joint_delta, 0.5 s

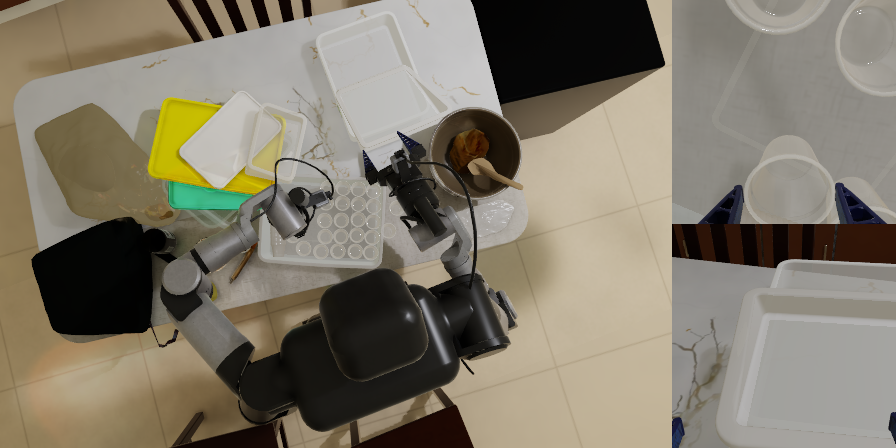R joints 11 -20 4 -134 -9 40 -80, 436 -235 162, 95 12 -29, 13 -99 2, 103. L joints -77 42 -77 -99 75 75 98, 345 57 48, 1 -10 -100, -100 -9 0, 48. Camera 185 -8 1410, 8 -3 -100, -36 -93 0

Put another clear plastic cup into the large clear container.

L487513512482516516495501
